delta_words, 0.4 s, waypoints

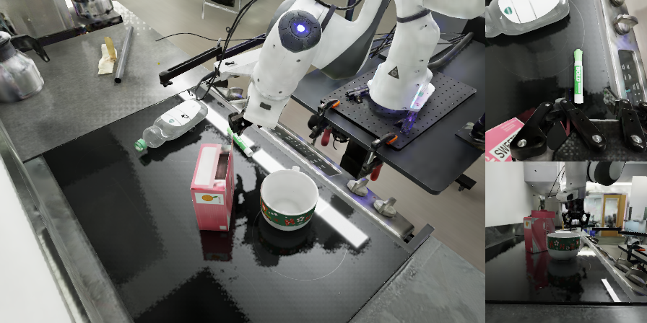R 16 544 615, -21 91 37, 86 0 50, 56. Camera 634, 0 74 68, 100 0 0

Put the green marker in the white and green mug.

R left 12 down 73 away 13 tipaway 0 open 1
